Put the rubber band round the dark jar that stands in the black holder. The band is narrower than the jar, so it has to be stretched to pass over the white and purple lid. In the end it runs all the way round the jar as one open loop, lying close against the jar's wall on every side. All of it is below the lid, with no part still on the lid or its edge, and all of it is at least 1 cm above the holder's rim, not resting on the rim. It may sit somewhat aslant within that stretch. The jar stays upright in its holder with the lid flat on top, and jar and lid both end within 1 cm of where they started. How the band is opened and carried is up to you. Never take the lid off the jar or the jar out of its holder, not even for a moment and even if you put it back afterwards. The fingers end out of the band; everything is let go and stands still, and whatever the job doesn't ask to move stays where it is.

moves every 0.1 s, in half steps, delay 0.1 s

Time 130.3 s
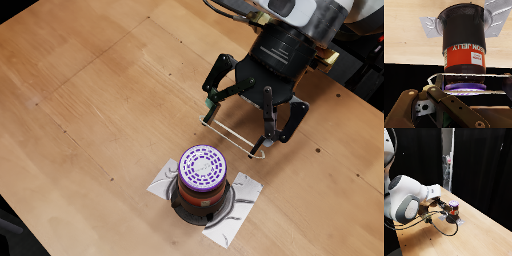C563 R511618305452565440578501438077e584499376

hold
hold
hold
hold
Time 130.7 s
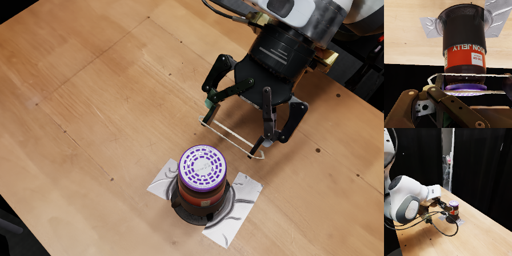C563 R510618305453565440579500438077e584499376

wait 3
R493498493
R486498485
R479500480
R476506477
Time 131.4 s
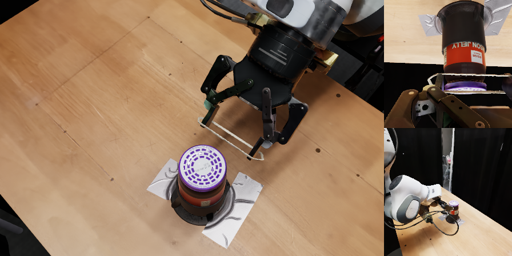C563 R510618304452564440579500438077e583499376

R478510478
R481512478
R483512479
R485512479
